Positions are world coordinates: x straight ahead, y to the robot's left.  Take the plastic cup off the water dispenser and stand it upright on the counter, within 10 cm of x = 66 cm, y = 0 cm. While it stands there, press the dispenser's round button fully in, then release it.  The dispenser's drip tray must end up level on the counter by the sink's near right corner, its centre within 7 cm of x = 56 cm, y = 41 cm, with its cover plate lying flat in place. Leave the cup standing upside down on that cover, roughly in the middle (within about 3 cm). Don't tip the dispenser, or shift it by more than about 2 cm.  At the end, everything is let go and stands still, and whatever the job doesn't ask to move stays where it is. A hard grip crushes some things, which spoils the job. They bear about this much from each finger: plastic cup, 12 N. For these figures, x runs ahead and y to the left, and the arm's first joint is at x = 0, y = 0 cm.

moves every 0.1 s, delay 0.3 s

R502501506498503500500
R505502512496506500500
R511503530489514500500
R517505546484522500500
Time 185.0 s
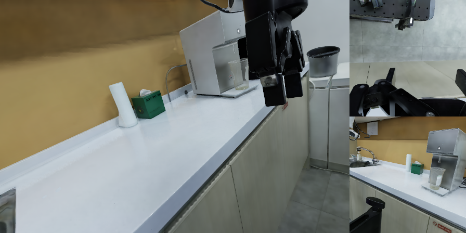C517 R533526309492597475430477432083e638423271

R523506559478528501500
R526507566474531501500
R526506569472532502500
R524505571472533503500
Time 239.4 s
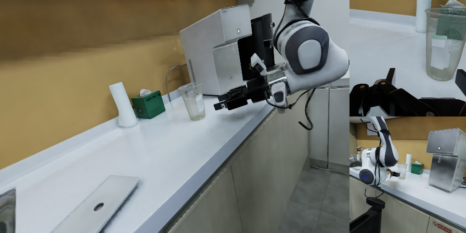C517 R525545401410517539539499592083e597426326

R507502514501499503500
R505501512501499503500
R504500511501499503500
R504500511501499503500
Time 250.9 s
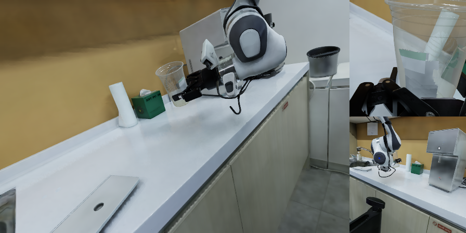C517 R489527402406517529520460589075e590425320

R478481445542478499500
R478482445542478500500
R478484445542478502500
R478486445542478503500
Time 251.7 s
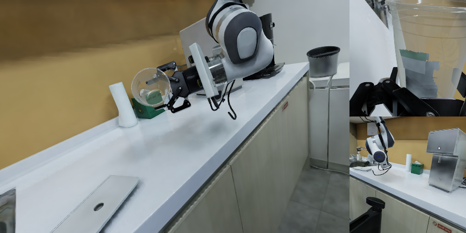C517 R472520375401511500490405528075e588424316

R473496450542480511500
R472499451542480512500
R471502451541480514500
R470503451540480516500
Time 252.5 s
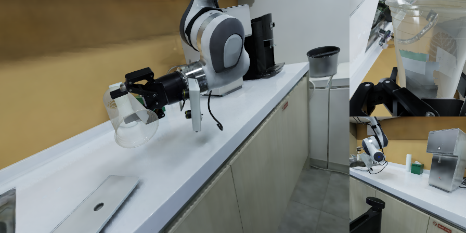C517 R456518345405505470513417445075e581427316

R470505451537481524500
R470505452536481526500
R471505453534482526500
R472505456532483526500
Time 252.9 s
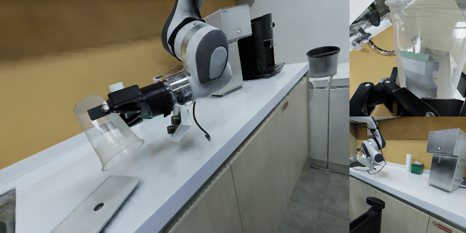C517 R447519331410502456537450422075e574431317

R479511466524486521500
R485515476517489516500
R492517488510493510500
R497517495505495506500
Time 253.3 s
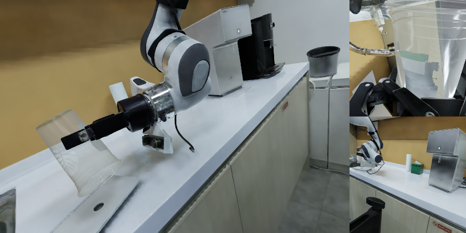C517 R438521318418500443557488418075e567435318

R500512497502496504500
R501506497501496503500
R502501498500496503500
R502498498500496502500
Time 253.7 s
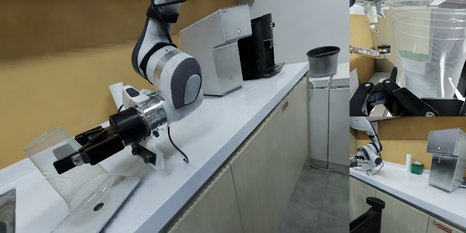C517 R436527315420500441559498420075e563439319

R502496498500496502500
R503496498500496502500
R503496498500496502500
R503497499499497502500
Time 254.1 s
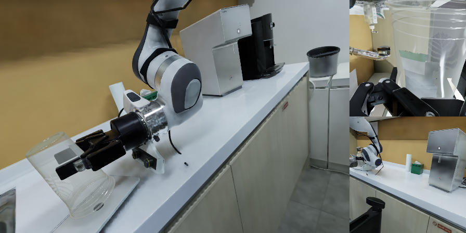C517 R436528315420499440560499420075e562441320

R502499501
hold
hold
hold
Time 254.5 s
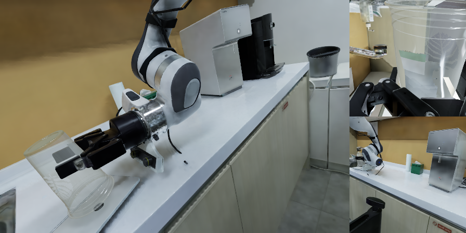C517 R437527315422498438562500422075e562441320

R499499498
R499499498
hold
hold
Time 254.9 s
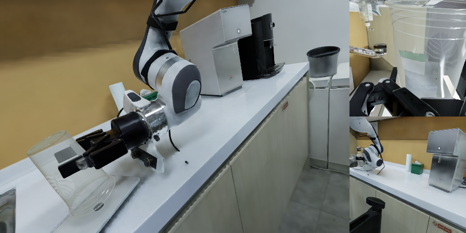C517 R437528315422497438562500422075e561441321

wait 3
R500502500
R500505500
R500508500
R500510500
R500512500
R500509501
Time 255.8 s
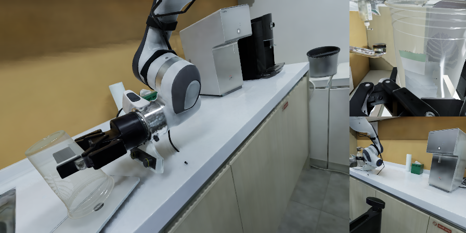C517 R437528315422497437563499422075e561442321

R499509501
R498509501
R498507501
R498505501
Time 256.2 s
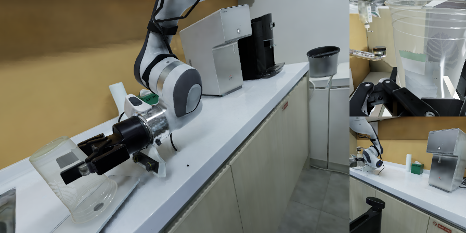C517 R437531315422498438562499422075e560443322

R498503501e496502496
R499503501e497501496
R499503500
R499502500
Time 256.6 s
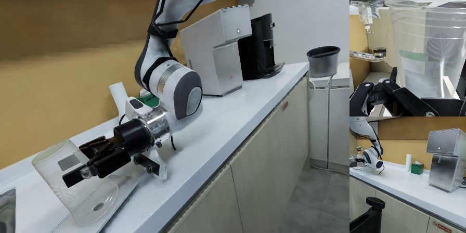C517 R437532315422498438562499422075e560444322

R498502500
R499502499
R500500500
R500500500
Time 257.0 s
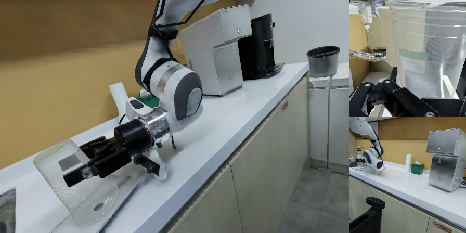C517 R437532315422497437563500422075e559444322

hold
hold
hold
R500499501500500500508
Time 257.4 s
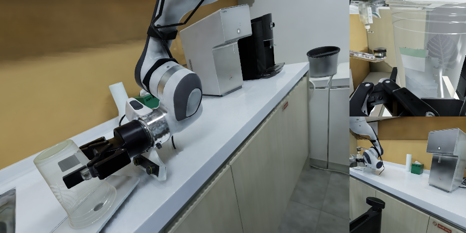C517 R436532315422497438562500422075e559444321

R500499501500500500508
R500499501500500500507
hold
R500497500
R500497500
R500498499
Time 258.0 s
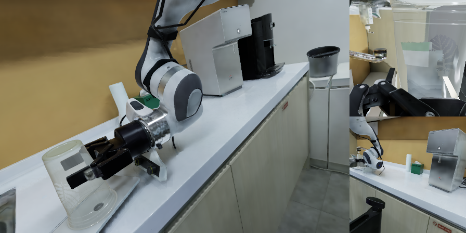C517 R437533315422498438562500422083e559444321

R501498499
R501498499
hold
R503498501
R506498503
R513497509
R520497515
R531494522
R540491527
R537490522
R538477521
